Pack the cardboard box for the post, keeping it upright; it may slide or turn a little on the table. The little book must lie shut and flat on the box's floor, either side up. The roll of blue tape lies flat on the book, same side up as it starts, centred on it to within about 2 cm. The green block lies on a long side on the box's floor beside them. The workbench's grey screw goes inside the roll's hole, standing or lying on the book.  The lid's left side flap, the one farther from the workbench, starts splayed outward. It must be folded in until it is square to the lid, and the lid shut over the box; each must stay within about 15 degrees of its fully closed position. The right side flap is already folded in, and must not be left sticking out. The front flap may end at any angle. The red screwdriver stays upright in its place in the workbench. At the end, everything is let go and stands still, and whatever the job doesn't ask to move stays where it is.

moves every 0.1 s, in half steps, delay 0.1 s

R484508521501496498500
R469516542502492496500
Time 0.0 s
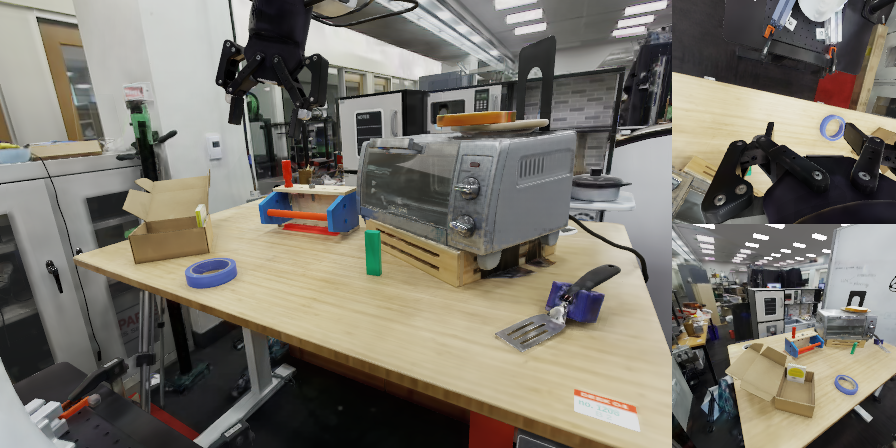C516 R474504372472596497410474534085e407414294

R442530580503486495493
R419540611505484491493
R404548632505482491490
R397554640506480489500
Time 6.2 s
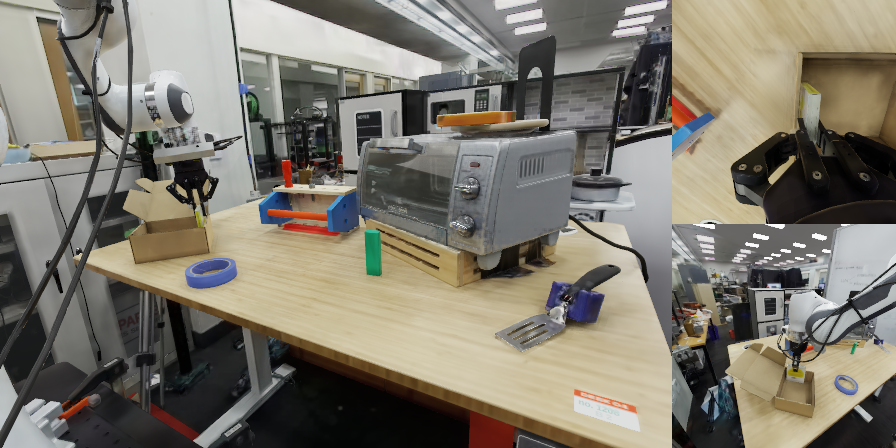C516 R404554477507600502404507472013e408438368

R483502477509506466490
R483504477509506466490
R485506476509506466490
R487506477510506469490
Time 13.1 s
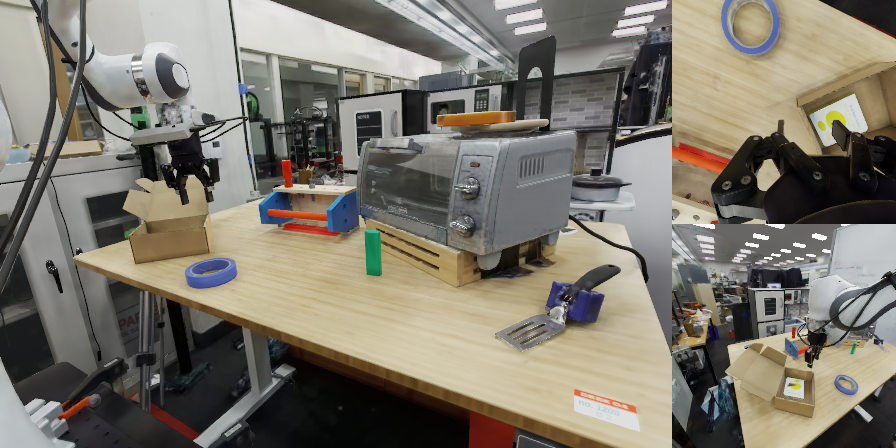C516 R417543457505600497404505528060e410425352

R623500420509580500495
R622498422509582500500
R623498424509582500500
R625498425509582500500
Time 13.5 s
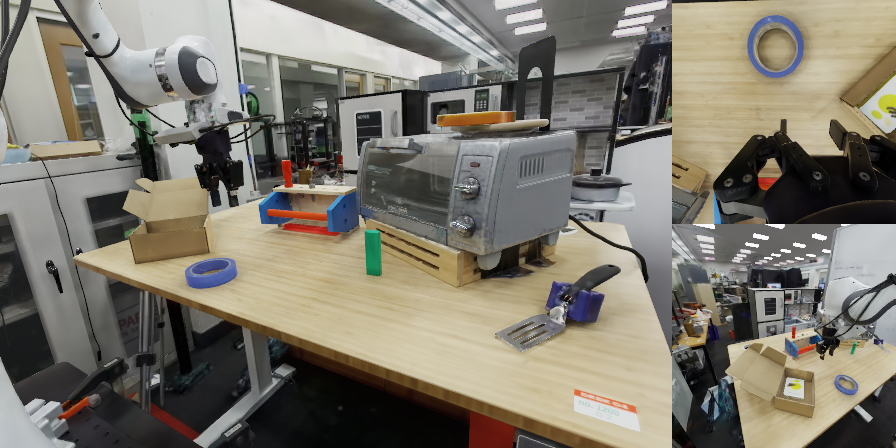C516 R437544446503600496423505564055e414422345

R626500428509580500500
R626500428509580500500
R625502430510580498500
R624502432510582498500
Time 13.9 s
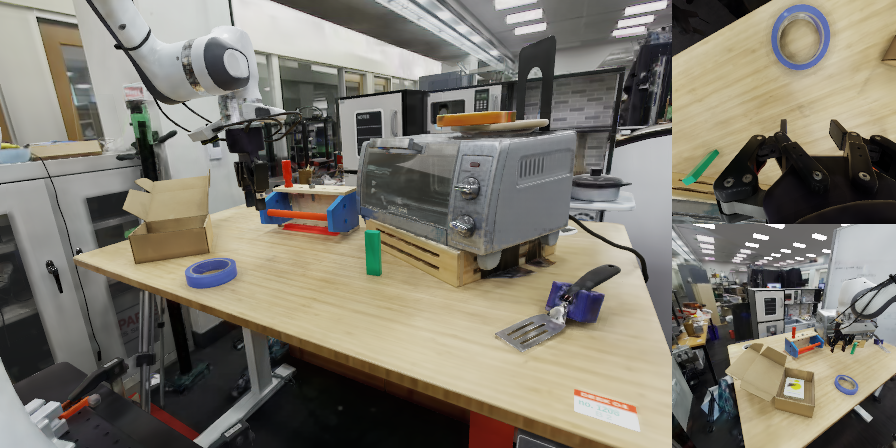C516 R457544435501600496454504589055e417420341

R624502432508582497495
R625502434508582497495
R626500435508582497495
R628502436508582497500
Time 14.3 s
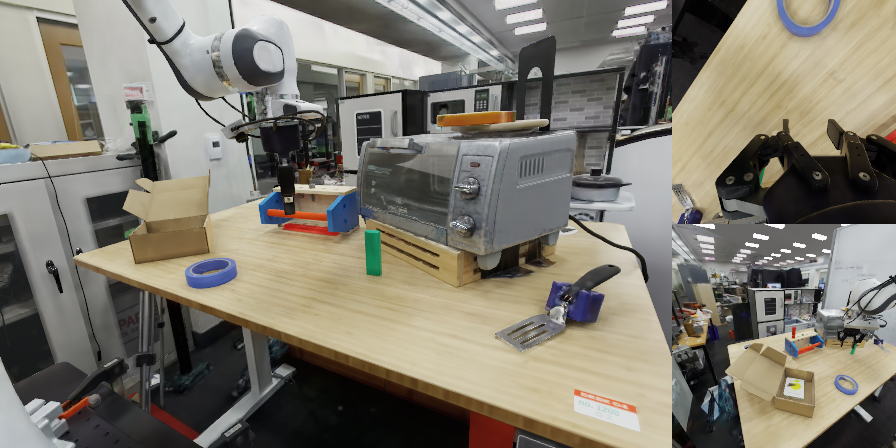C516 R477544423500600497493503600049e421419338

R630504437505580498500
R636506438505580498500
R639520455504566497500
R644534471502552496500
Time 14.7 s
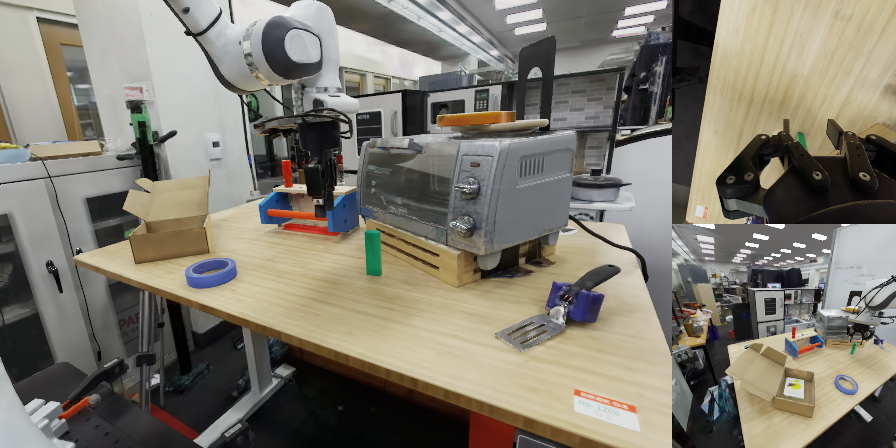C516 R496543412498600500532501595048e426420337

R624544492500534496500
R605550507498520495500
R570542517498510495500
R546532520
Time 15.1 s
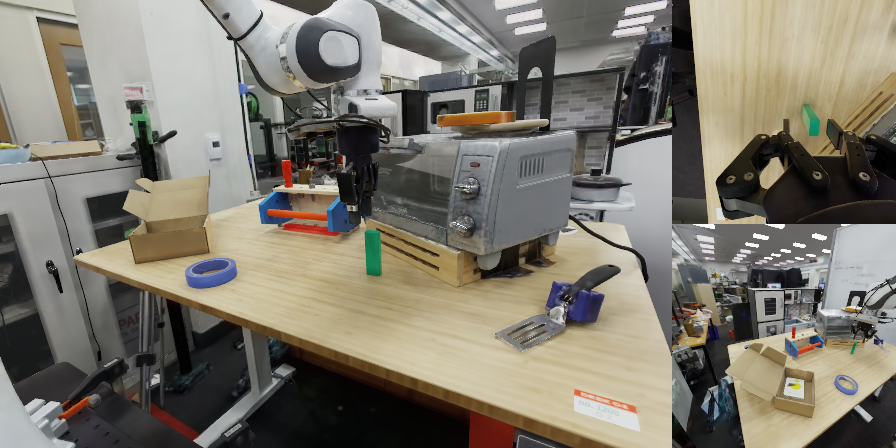C516 R510547409498600500545501589048e430423342

R529520518
R522512514
R519508510
R518508509
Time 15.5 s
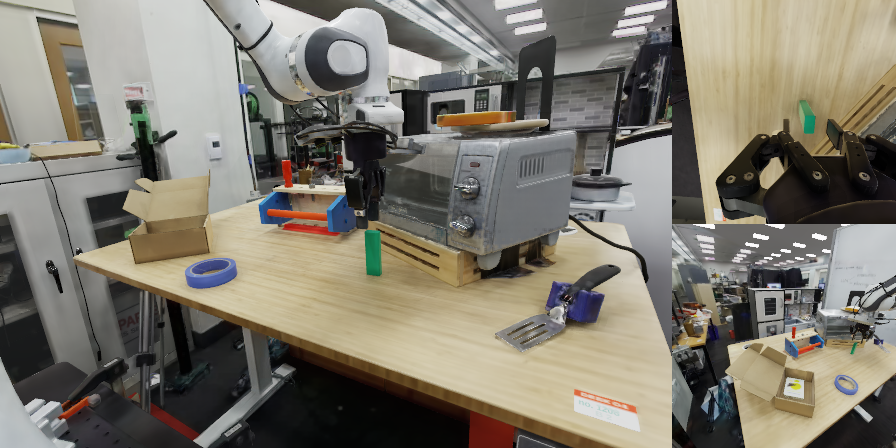C516 R512549410499600499546501589048e432425345

R516510508
R511510506
R506508505
R503504504
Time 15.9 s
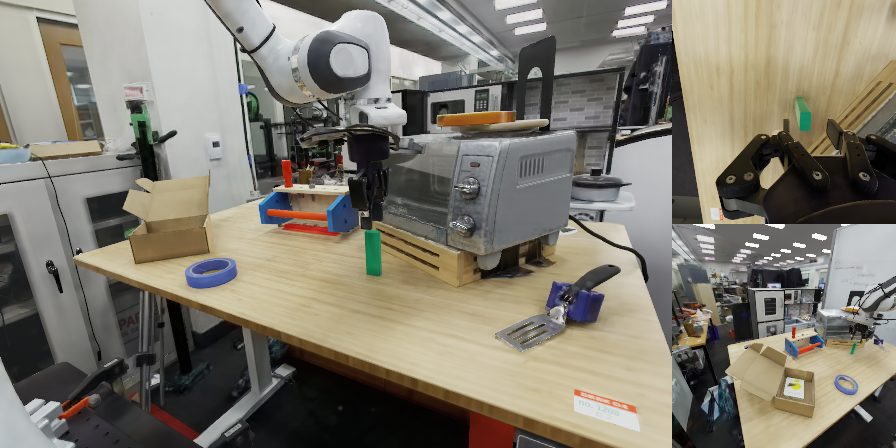C516 R514550411500600500546500589048e432425346

hold
hold
R498496499
R496496498
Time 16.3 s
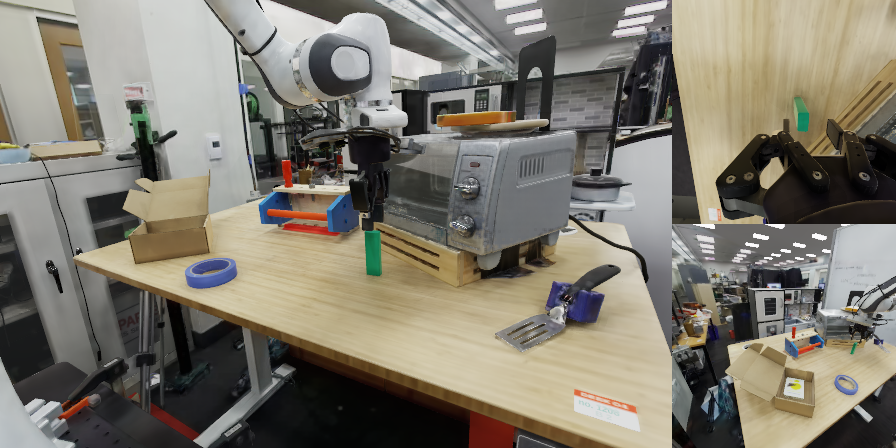C516 R514550411500600500545500589048e433426346

R496496498
R496498498
R496498498
R496498498
R496498498
R496498498
R496498498
R496498498
R496498498
R496498498
R496498498
R497514496
R497530494
R497546492
R502556492
R506548497
R510536498
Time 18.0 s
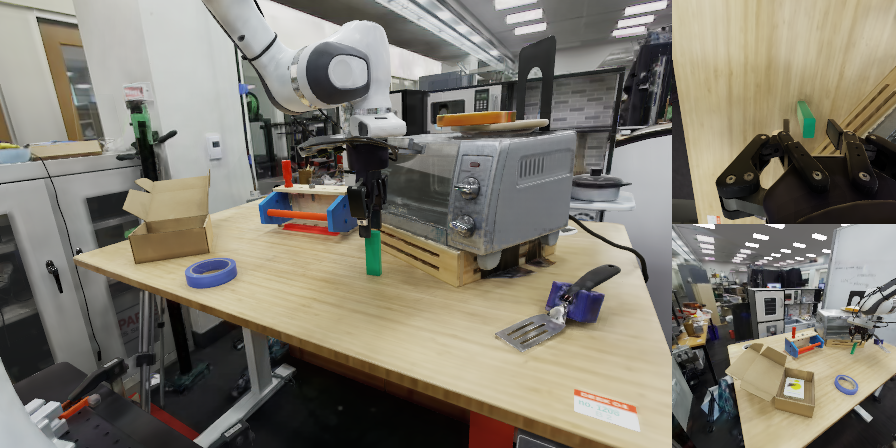C516 R512555410499600500545500589048e433426347

R511524501
R510516503
R510512503501500498460
R508512502500500500460
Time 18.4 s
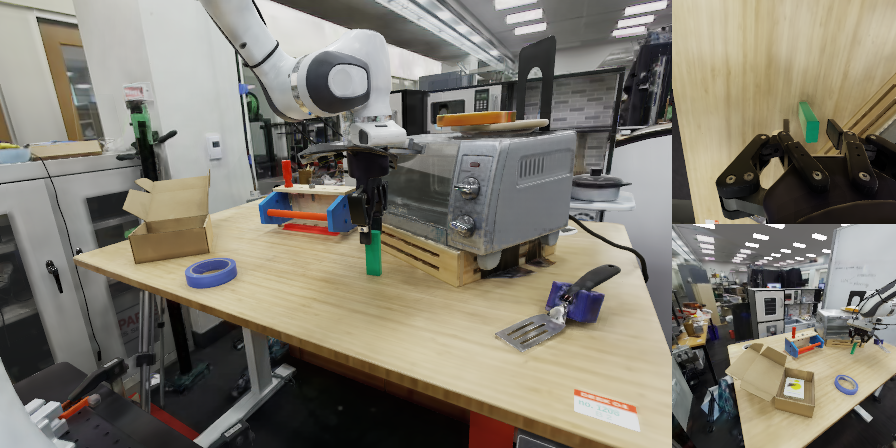C516 R513556410500600500545500589046e434427348

R506510501500500500460
R505506503498500499465
R504502505498500499475
R504498505500500500484
